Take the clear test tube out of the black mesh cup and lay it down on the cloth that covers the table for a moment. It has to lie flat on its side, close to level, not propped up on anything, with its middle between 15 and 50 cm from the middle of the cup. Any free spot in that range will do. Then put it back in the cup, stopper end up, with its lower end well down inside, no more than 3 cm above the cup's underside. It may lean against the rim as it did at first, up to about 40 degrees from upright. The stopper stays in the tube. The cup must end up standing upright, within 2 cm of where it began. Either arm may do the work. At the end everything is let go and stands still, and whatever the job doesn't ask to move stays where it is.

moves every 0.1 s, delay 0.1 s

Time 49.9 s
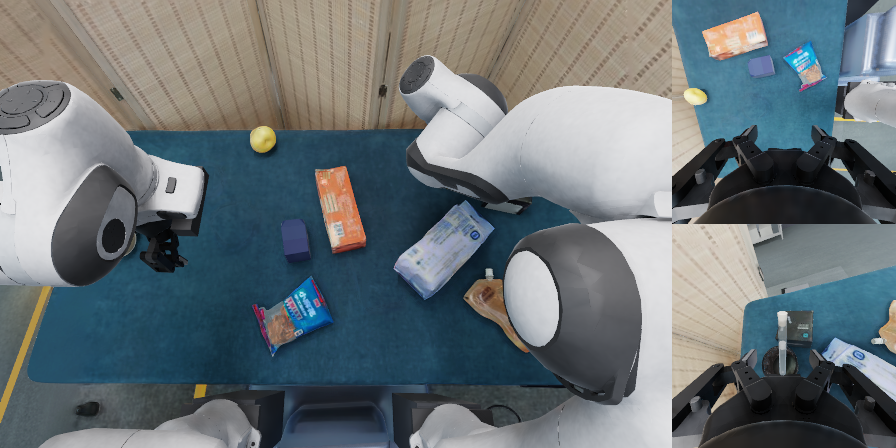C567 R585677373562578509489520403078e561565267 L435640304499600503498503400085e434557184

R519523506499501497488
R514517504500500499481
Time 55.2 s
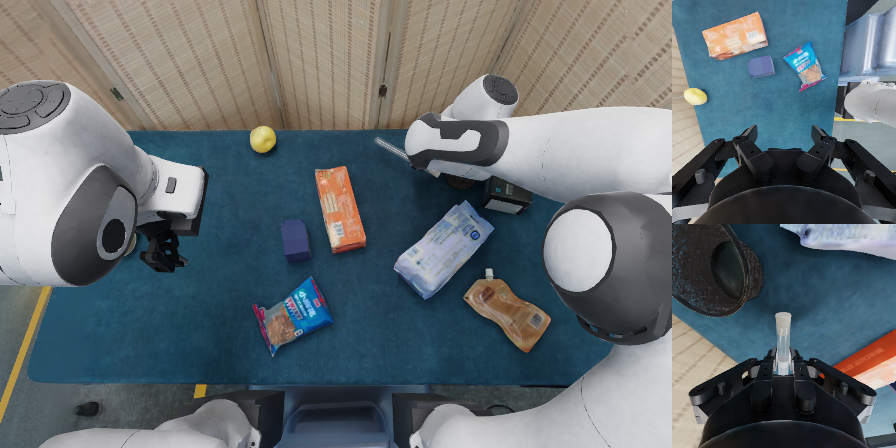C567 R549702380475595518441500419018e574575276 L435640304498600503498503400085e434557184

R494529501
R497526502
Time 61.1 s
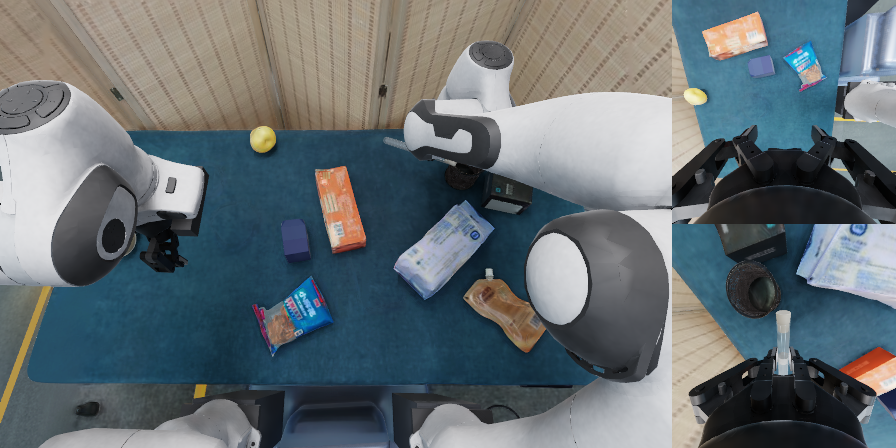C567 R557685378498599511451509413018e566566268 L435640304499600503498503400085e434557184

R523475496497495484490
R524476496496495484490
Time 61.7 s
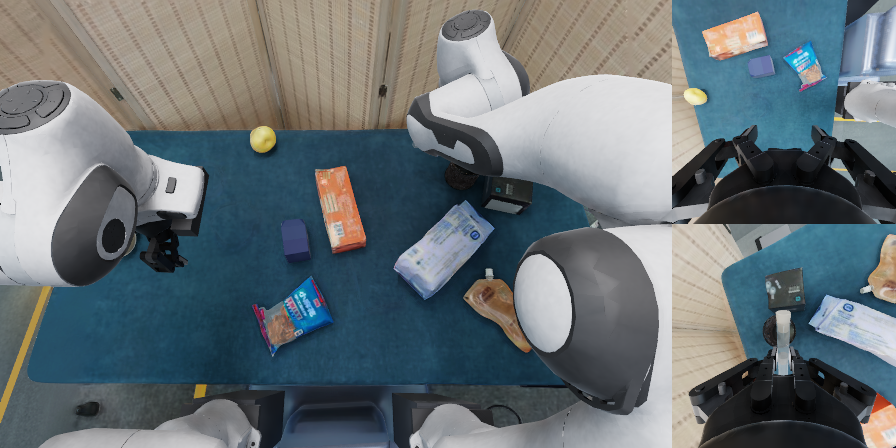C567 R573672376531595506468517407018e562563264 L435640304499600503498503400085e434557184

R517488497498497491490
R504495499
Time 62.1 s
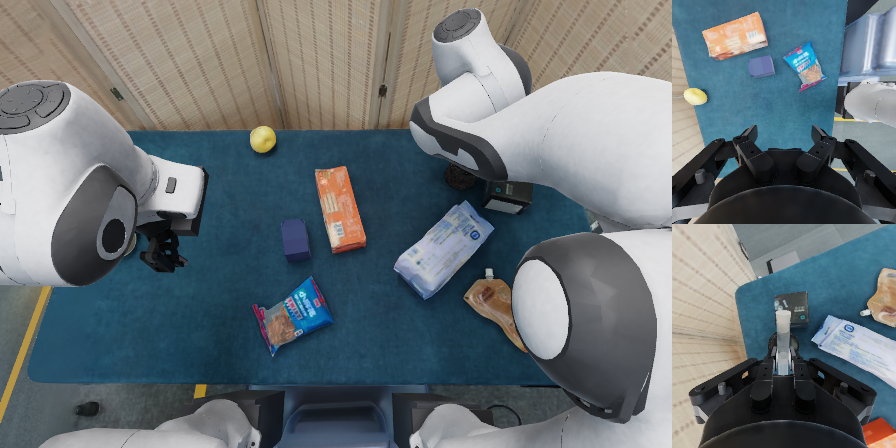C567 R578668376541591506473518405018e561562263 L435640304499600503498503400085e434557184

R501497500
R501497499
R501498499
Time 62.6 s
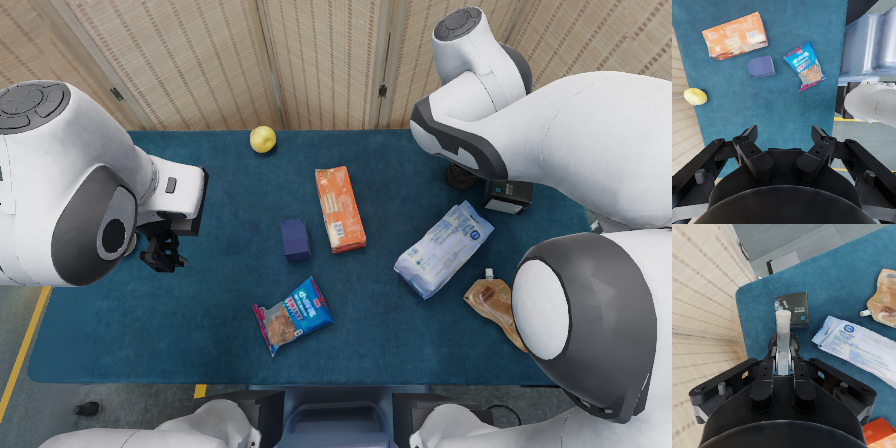C567 R578668376541591506473518406018e561562263 L435640304499600503498503400085e434557184

hold
R513494498499498493490
R526489496498495486490
R532487495497495483490
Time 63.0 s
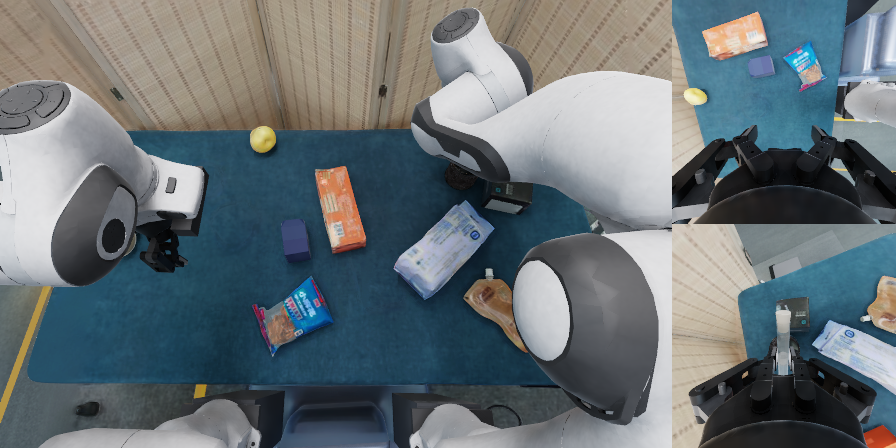C567 R582666375547588506477519405018e561562263 L435640304499600503498503400085e434557184

R530489495497495485490
R529492496498496488490
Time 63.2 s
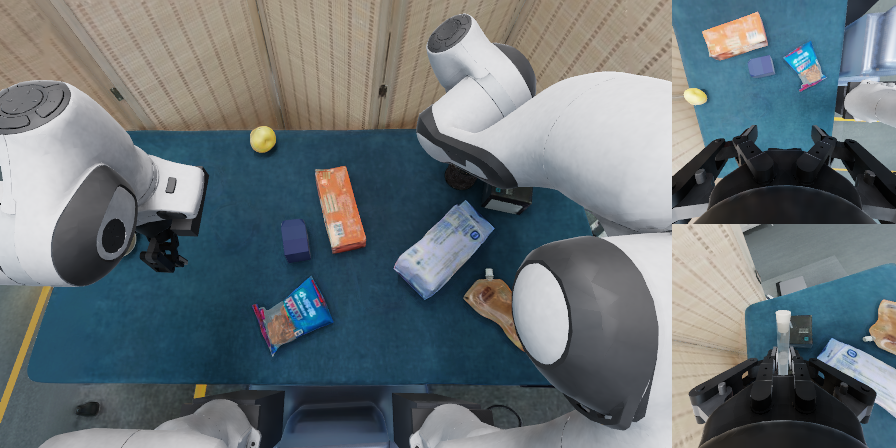C567 R589664374557582506483519403018e561562262 L435640304499600503498503400085e434557184

R529494496499497491490
R519508497500498496490
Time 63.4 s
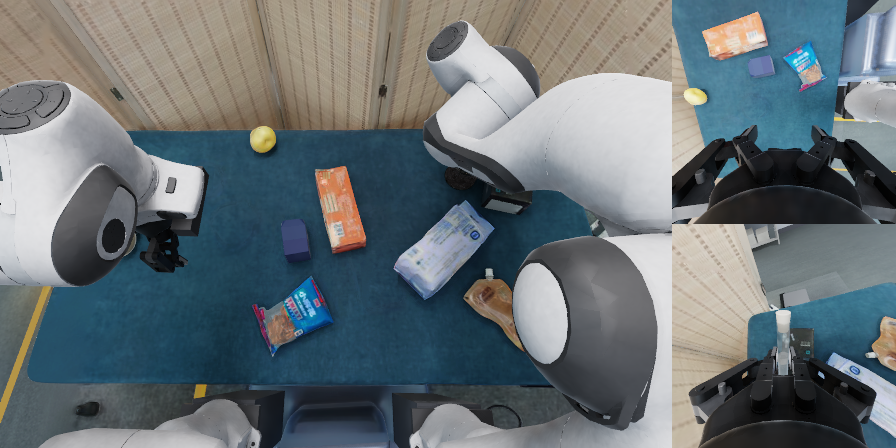C567 R595662373563577507487519403018e561561262 L435640304499600503498503400085e434557184

R508520500
R499531502
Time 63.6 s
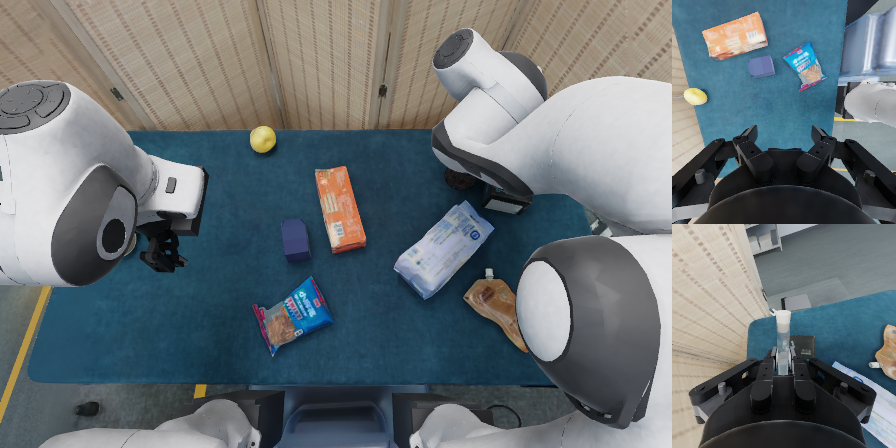C567 R598664373565576507488519403018e561562262 L435640304499600503498503400085e434557184

R497533504
R495532505
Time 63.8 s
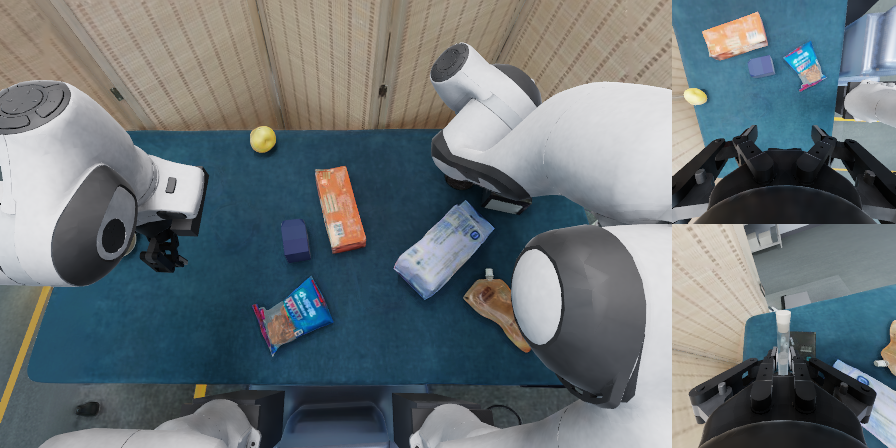C567 R598671373564576507488519402018e562564265 L435640304499600503498503400085e434557184

R495531505
R496527504
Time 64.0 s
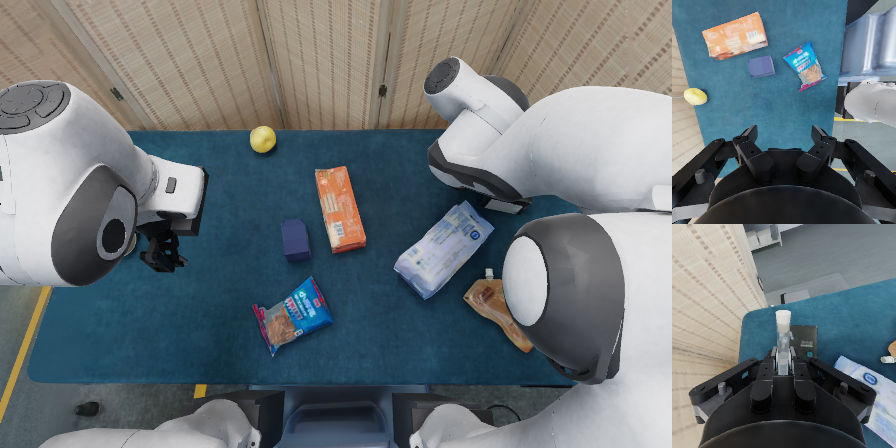C567 R597678373564576507488519402018e561566268 L435640304499600503498503400085e434557184

R496523504
R497515504
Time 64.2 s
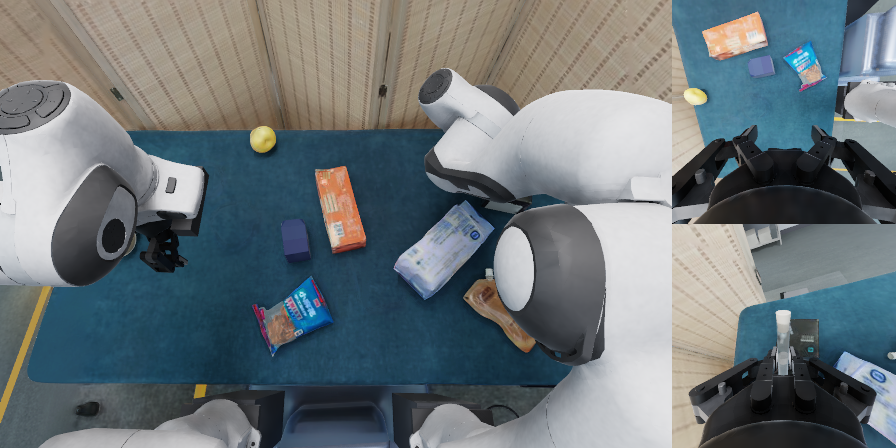C567 R596684373564576507488519402018e561568271 L435640304499600503498503400085e434557184

R498510504
R500505503
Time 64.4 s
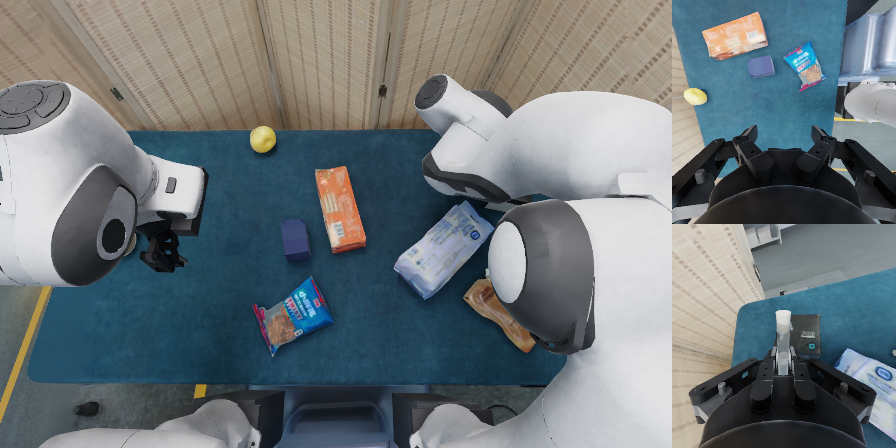C567 R595687374564576507489519403018e561570273 L435640304499600503498503400085e434557184

R501502502
R501500502500500499530
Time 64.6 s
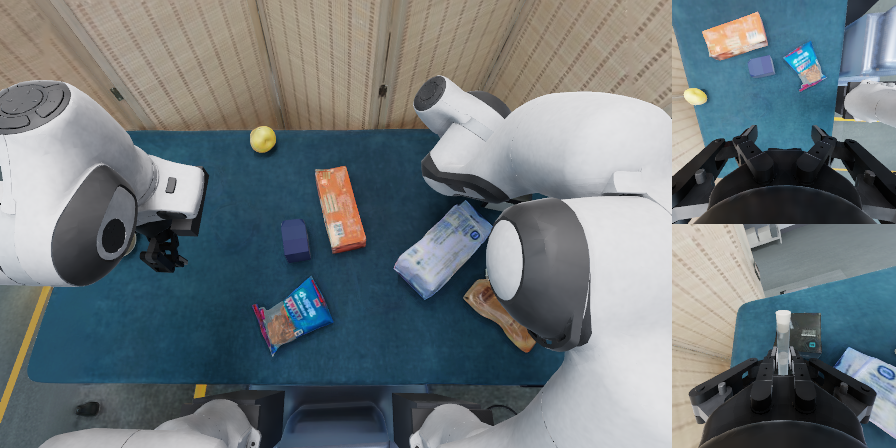C567 R595688374564576507489519403018e561570274 L435640304499600503498503400085e434557184

R501500501500500499530
R501500501500500499529
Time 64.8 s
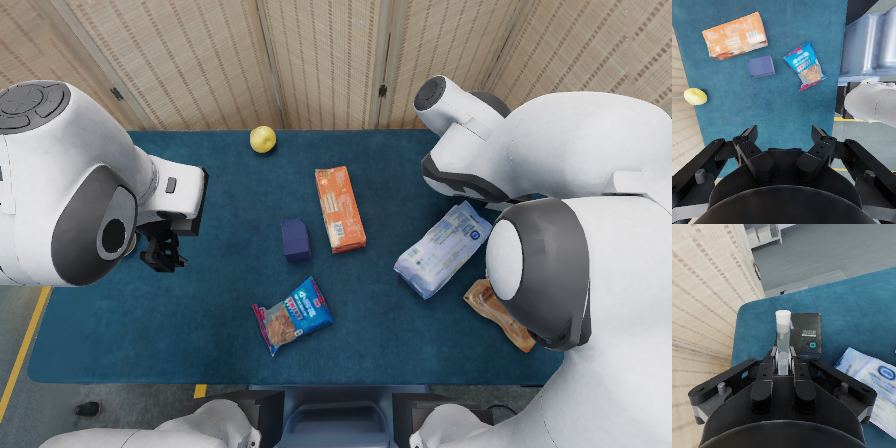C567 R595688374565576507489519403027e561570274 L435640304499600503498503400085e434557184

R500501501500500500521
R492491500500500500523
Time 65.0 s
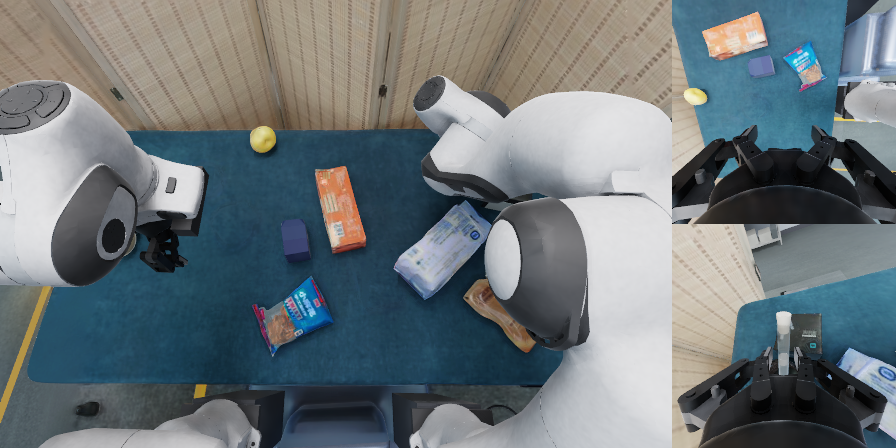C567 R595688374565576507489519403039e561570274 L435640304499600503498503400085e434557184

R485481499500500500515
R478467496500500500522
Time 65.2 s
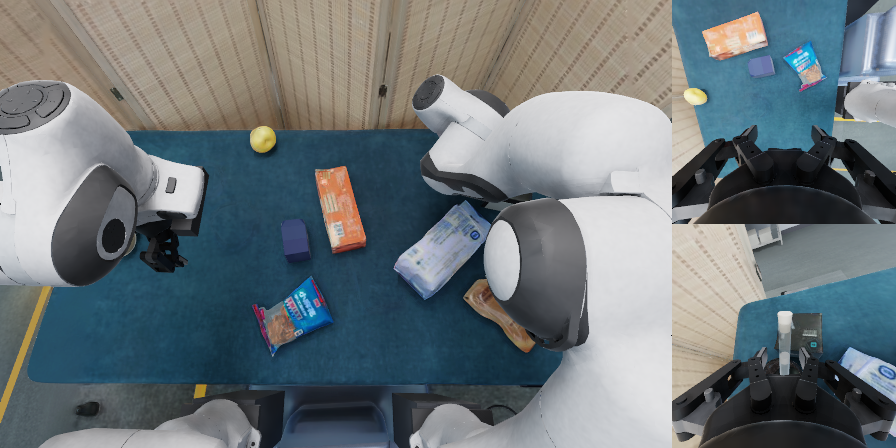C567 R593686375565576508489520403055e560570273 L435640304499600503498503400085e434557184

R477463495499500500515
R482465495499501500525
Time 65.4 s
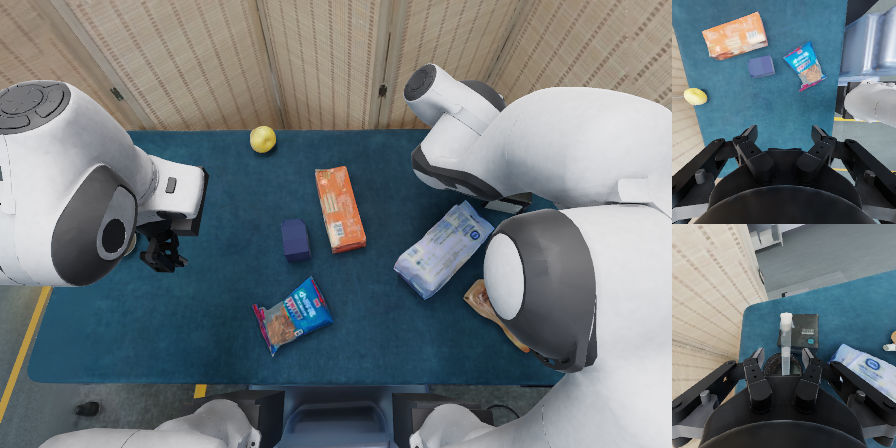C567 R589678374565575508489520403064e558567269 L435640304499600503498503400085e434557184

R485469496499501500517
R493484498499500501509
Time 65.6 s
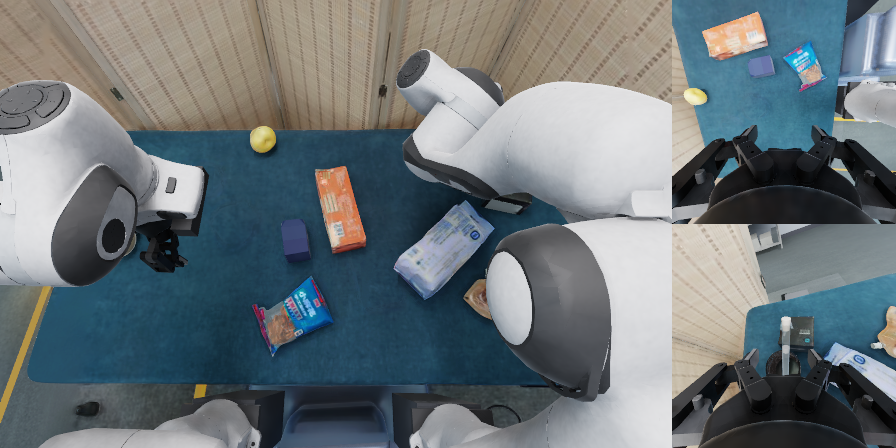C567 R585671374565575508489520403080e557564266 L435640304499600503498503400085e434557184

R498496498
R502504499
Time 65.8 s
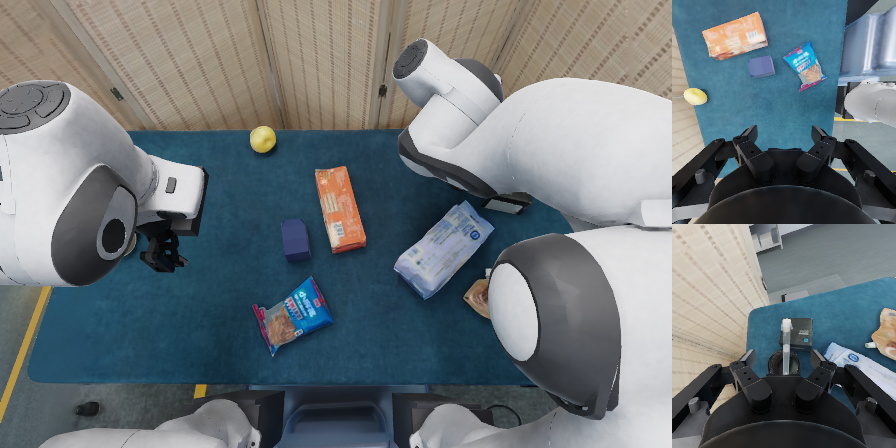C567 R583667373565576507489519403085e557563264 L435640304499600503498503400085e434557184

hold
hold
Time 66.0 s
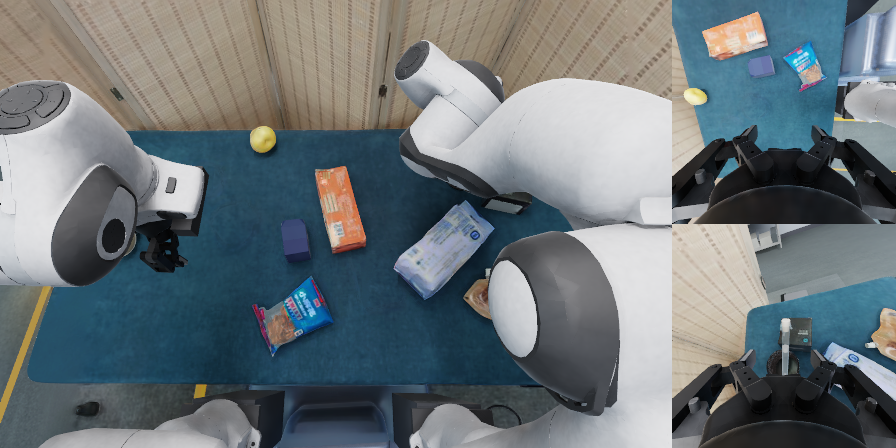C567 R584668373565576507488519403085e557563265 L435640304499600503498503400085e434557184

hold
hold
